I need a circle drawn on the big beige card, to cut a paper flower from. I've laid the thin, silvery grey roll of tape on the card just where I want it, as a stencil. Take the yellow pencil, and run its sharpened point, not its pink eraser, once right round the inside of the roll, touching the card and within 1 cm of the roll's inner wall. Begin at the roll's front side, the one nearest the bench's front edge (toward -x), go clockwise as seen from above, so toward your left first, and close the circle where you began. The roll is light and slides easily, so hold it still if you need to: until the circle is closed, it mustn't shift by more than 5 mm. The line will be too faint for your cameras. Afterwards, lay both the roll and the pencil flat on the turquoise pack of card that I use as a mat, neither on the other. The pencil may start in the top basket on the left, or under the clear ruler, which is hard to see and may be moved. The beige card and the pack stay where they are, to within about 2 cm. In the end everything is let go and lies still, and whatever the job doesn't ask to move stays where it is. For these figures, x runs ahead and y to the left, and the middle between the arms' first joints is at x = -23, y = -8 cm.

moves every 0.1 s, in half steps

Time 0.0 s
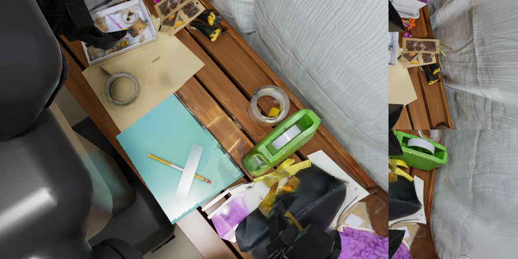C580 R562720247554560559576496435094e448673187 L460722355572559536543503410095e347652293

R488506503498498503500
R472512507492496507500
R452520511487494510492e506478459
R438524516485492514492e509474452
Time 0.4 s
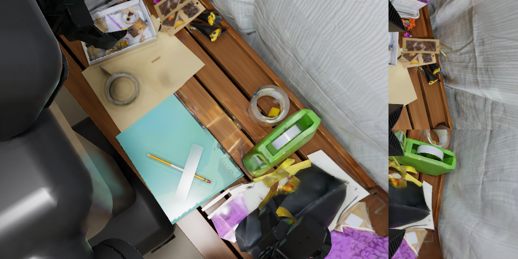C580 R555723248549567556578497437091e449671183 L460722355572559536543503410095e347652293

R441524516486490512493
R441522518487492510490
R435526517485492514493
R436524519485490514495e520490477
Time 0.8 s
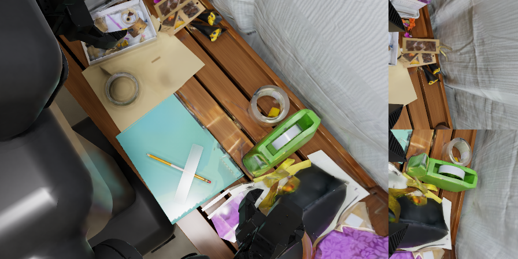C580 R543729251539577551581498442081e450668178 L460722355572559536543503410095e347652293

R438524519483490512492e527492478
R433526520483490512493
R437522521484490511495
R437522521484490511491
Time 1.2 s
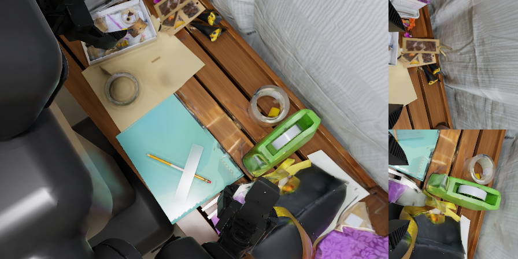C580 R529735254528586542585498447073e454668176 L460722355572559536543503410095e347652293

R437524521483490512493
R439524522484492511495
R442522521483492510492
R434524521483490512493
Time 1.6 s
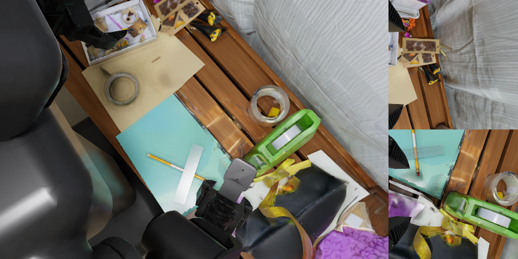C580 R517740256519593532587499452067e459671179 L460722355572559536543503410095e347652293

R440520523486490509495
R443530520484490508492
R440538517483490510493
R438536516480490513495e438530586
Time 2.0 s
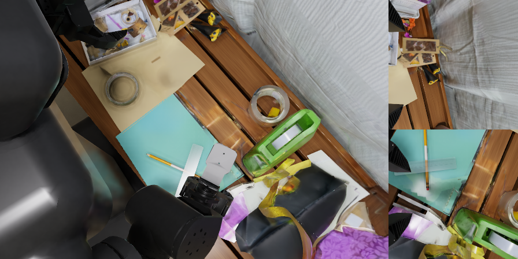C580 R507746258512597523590499457057e457675187 L460722355572559536543503410095e347652293

R440550517482490511492e447524580
R437566521482486511494e459518569
R444568518486486509495e477512548
R472556507489492504494
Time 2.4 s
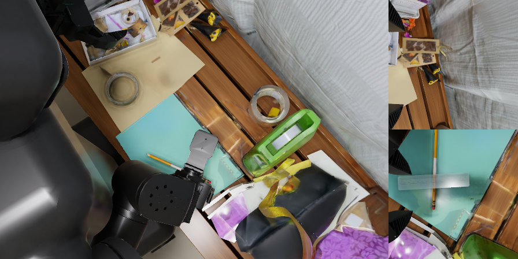C580 R497757261505599513594500465050e451678197 L460722355572559536543503410095e347652293

R484546505492494504495
R486538505495494504500
R488530503
R492524501497498500500
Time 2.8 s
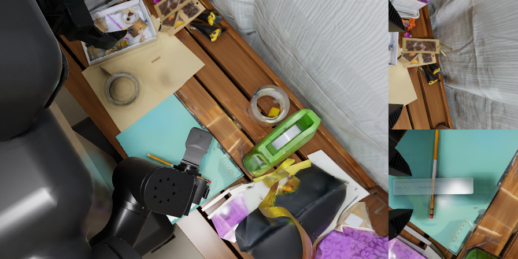C580 R495765262503599510595500468046e450679201 L460722355572559536543503410095e347652293

R493520500496498502500
R494516501
R495512504497498500500
R494514501
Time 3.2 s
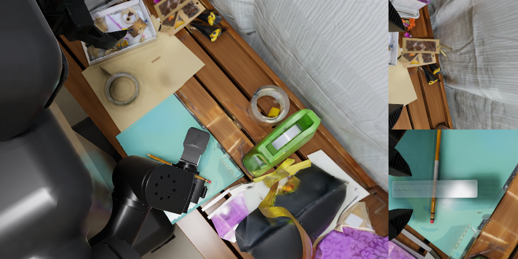C580 R494768262502600508595500469046e450679202 L460722355572559536543503410095e347652293

R496514505498498499500
R495514504499498502500
R497508500
hold
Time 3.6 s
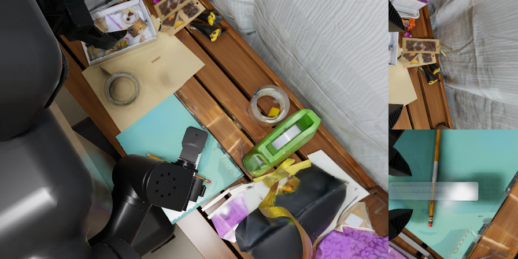C580 R493770262502600507595500470046e450679203 L460722355572559536543503410095e347652293

hold
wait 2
R499506502
R499512502
R498510499
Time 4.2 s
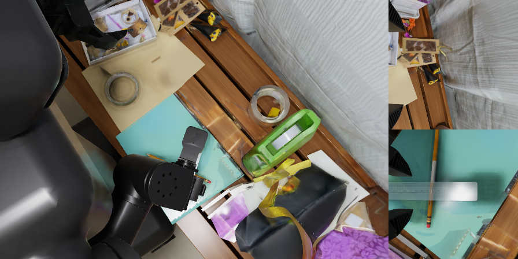C580 R493771263502600507595500470046e450679204 L460722355572559536543503410095e347652293

R498510499
R496514499
R496512499
R497512498500502500495
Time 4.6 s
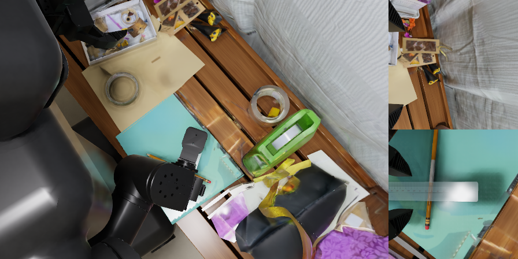C580 R493773263502600507595500470046e449679205 L460722355572559536543503410095e347652293

R496512499500502500495e510502497
R494510498e515502494
R503508500
R500512503
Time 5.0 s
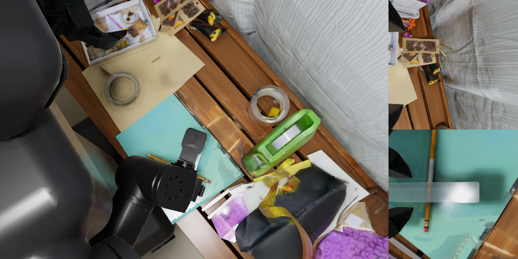C580 R492776263502600507595500469042e450680204 L460722355572559536543503410095e347652293

R497512500
R500510500
R500512500
R500510500e515502496
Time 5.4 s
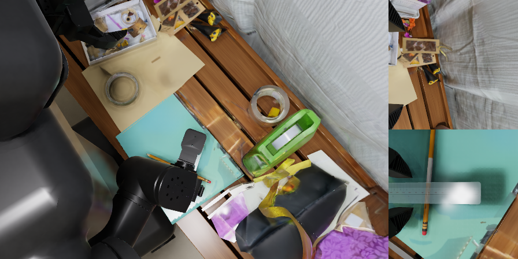C580 R492778263502600507595501469042e450680205 L460722355572559536543503410095e347652293

R500508500e518502493
R506504499
R500504503
R500506500
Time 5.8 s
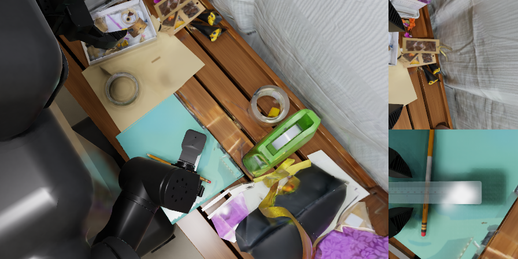C580 R492779263502600507595500469042e452680204 L460722355572559536543503410095e347652293

R500506500
R500500500
hold
R500498500
R498496499
hold
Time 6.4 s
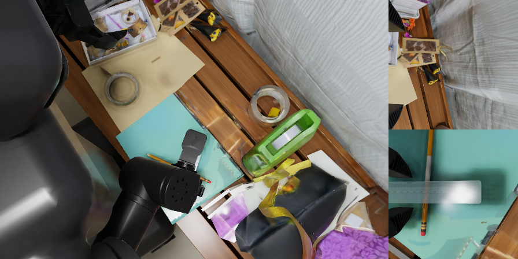C580 R492779263502600507595500469042e452680204 L460722355572559536543503410095e347652293

R497498500500500500477
R498500499500500500477
R498500499500500500483
R498500499500500500490
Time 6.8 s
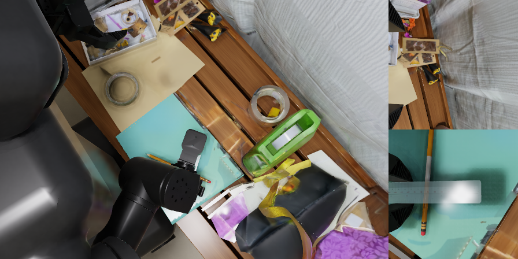C580 R492779263502600507595500469030e452680204 L460722355572559536543503410095e347652293

R498500499500500500490
R498500499500500500490
R498486499
R500472500
R502464504
R504462505
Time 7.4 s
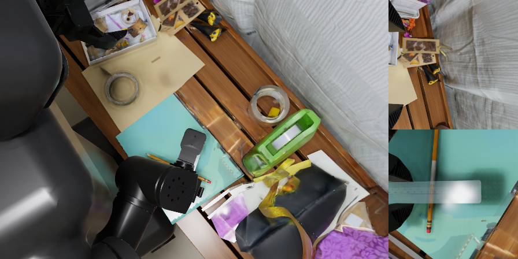C580 R491774262502600507595501469030e452680202 L460722355572559536543503410095e347652293

R504476505
R505490504
R503496502
R503498502
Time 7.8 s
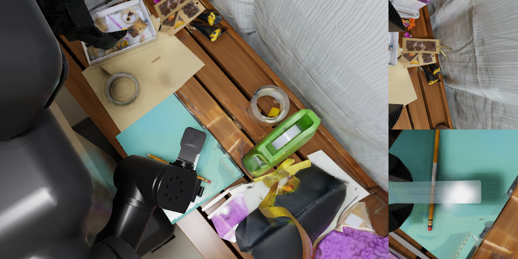C580 R492772262502600507595501469030e453680201 L460722355572559536543503410095e347652293

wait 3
R508500513
R512500524
R521500546
R527502560
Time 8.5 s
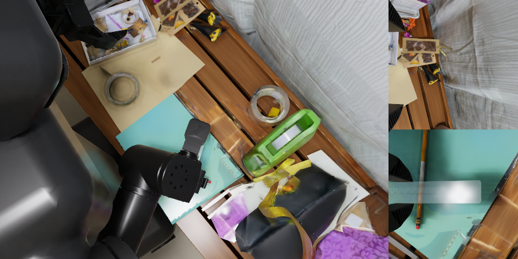C580 R495772269502600507595500469030e456681207 L460722355572559536543503410095e347652293

R524500551
R521502548
R522504557
R524500558
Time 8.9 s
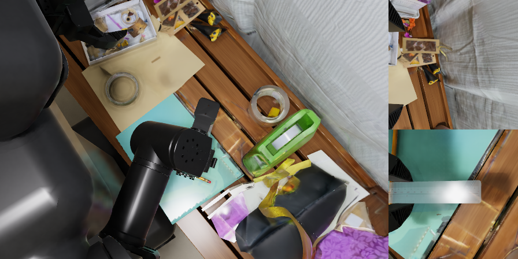C580 R500772280502600507595500469030e463683218 L460722355572559536543503410095e347652293

R525502554
R526504559499498502490
R526500555
R532498554
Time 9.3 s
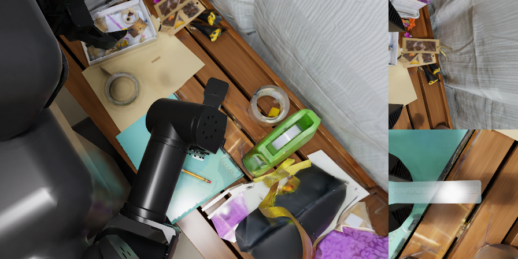C580 R504773292501600507595501470030e472683228 L460722355572559536543503410095e347652293

R527502560
R532498554
R533500552
R528504553
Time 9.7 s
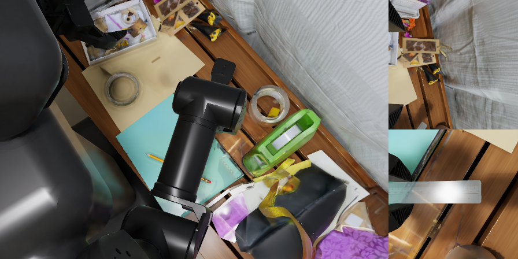C580 R509773304501600507595501470030e484680237 L460722355572559536543503410095e347652293

R534500545
R526508535
R518514526
R516514519
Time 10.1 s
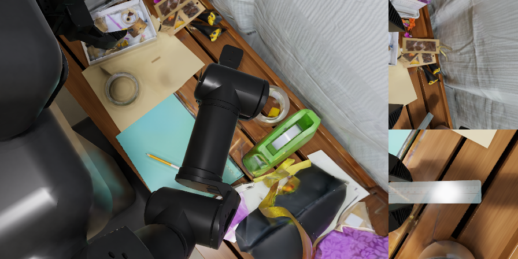C580 R513775311501600508595501470030e494675244 L460722355572559536543503410095e347652293

R510508510
R511508506
R504512508
R506514505
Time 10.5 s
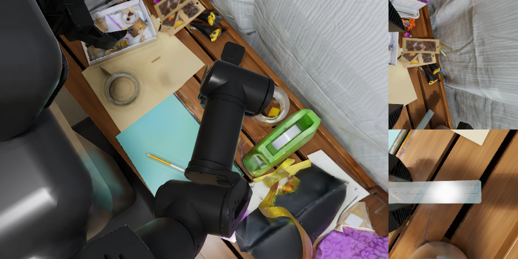C580 R514776313501600507595501470030e498672247 L460722355572559536543503410095e347652293

R506512505
R505510504
R508508503
R505510504
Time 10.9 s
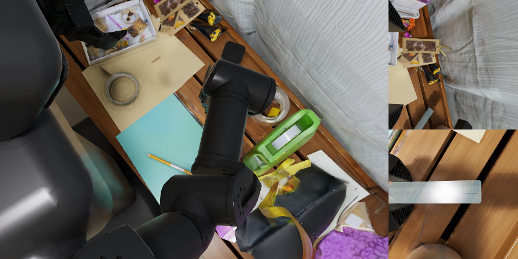C580 R514779315501600507595501470030e501669250 L460722355572559536543503410095e347652293

R506506502498498499514
R508502496498498496509
R504500498500500497506
hold
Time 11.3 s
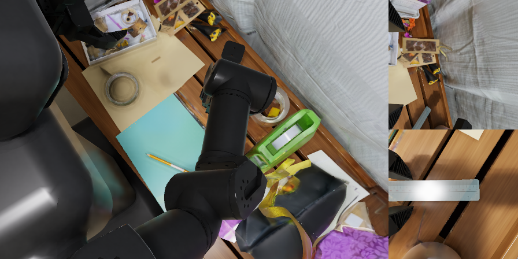C580 R515779315503600507596499471037e502668251 L460722355572559536543503410095e347652293

hold
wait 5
R500486500
R498472499
R491462496499510502500
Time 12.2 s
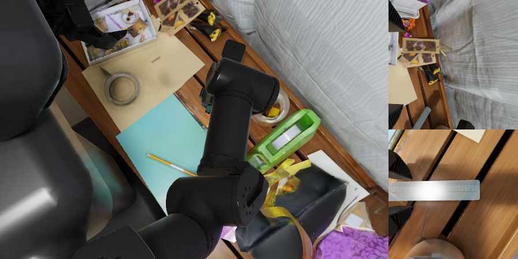C580 R515775314503600506595499469037e502669248 L460722355572559536543503410095e347652293

R481458488499518502500
R470472480499528504500e486524459
R463488472498536506500e475528456
R466496465496538502500
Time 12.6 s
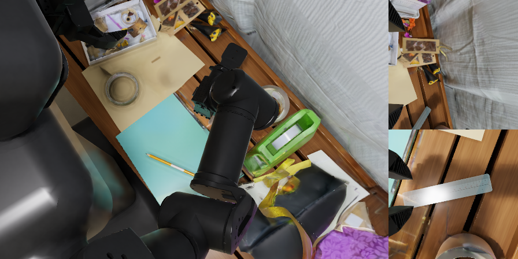C580 R510770309503600503586499449037e498674241 L460722355572559536543503410095e347652293

R460496467496538505500
R456496469498538506500
R460494470498538506500e460522453
R456496469498538506500e466518449
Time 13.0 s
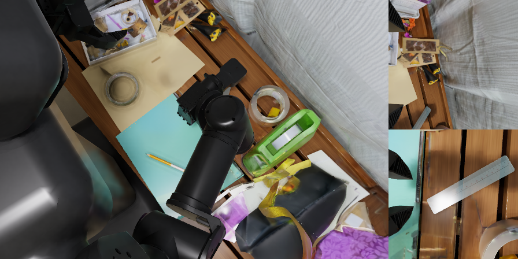C580 R502769303500600501570501429037e488680233 L460722355572559536543503410095e347652293

R463498462496536502500
R455496466496536505500
R458494469498538506500
R459494472500538507500e464506451
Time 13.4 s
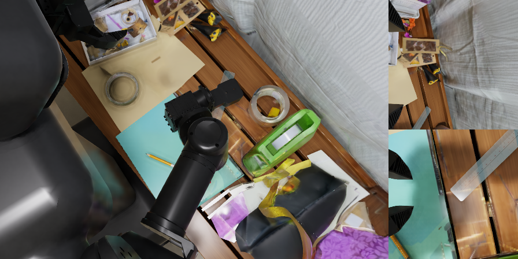C580 R494768295497600499544500410037e476683223 L460722355572559536543503410095e347652293

R460494467498538506500e472504447
R462496464498534503500
R453494470499534504500
R460494467498536506500
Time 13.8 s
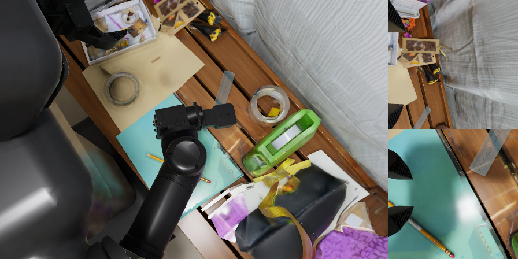C580 R486767288493600498519500402038e467683213 L460722355572559536543503410095e347652293

R460494470501538506500e468494453
R468500473501538506500e480492453
R468504476499534504500
R478502489500520503500
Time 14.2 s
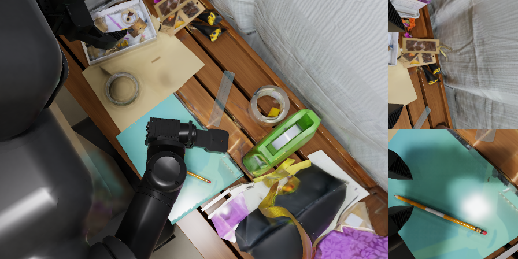C580 R481767283490599500494500400038e461682206 L460722355572559536543503410095e347652293

R483506490500520503494e497496480
R489508492502526501494e501496478
R484508491502518501495
R485506494500516503495
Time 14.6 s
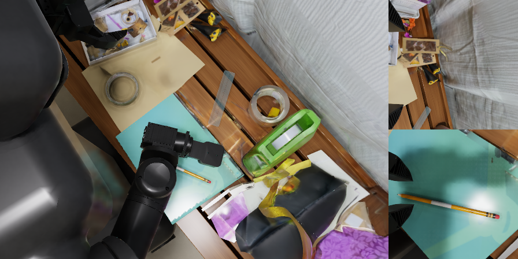C580 R478768281488599503477500403032e459681202 L460722355572559536543503410095e347652293

R488506493500518503500
R489506494502518501500e509498484
R490506493502516501500e519498482
R494504495500512500500
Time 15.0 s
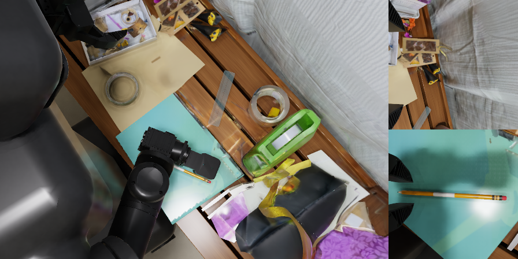C580 R476770279488599504466500406029e459680200 L460722355572559536543503410095e347652293

R493502500502512501500
R493502500502506501500
Re512500497
Re514502498
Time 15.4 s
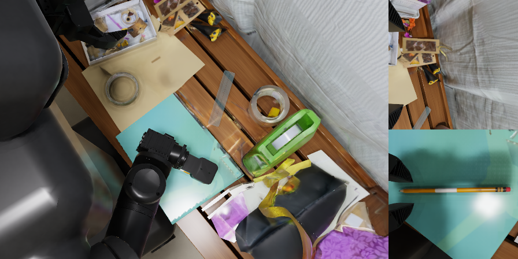C580 R475770278487599505460500408029e458680199 L460722355572559536543503410095e347652293

R502498504
R501498506
R501498506
hold
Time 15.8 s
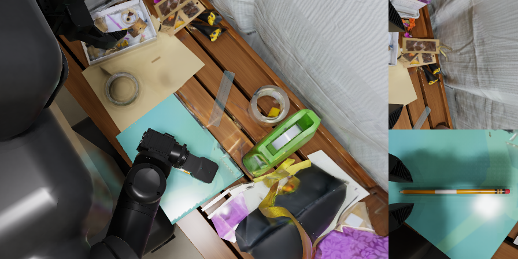C580 R475770279487599506461500408029e459680199 L460722355572559536543503410095e347652293

hold
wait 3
R501506498498500499500
R501512498498500496500
R500514500
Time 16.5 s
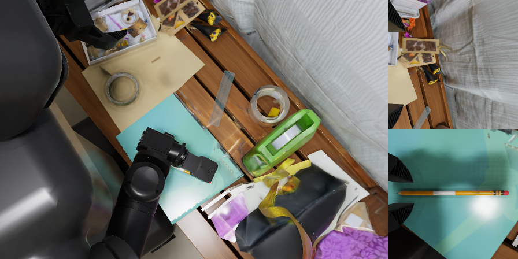C580 R476771279489599505461500408029e460680199 L460722355572559536543503410095e347652293

R500514500498500499495e524502501
R503514500498500496495e530504500
R502512497
R498512499
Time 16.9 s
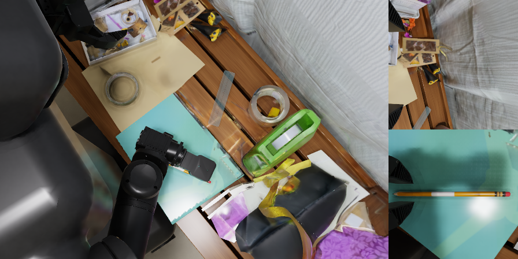C580 R476773279491599505461501408025e463681200 L460722355572559536543503410095e347652293

R502514497497500498500
R501514498
R497514500e520502503
R501514498e524502501
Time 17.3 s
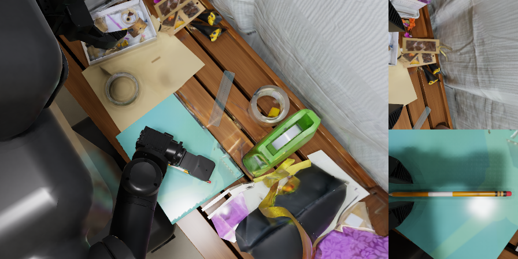C580 R476776280492600504460500408025e464681201 L460722355572559536543503410095e347652293

R502512497
R500510497
R497510498
R498508499
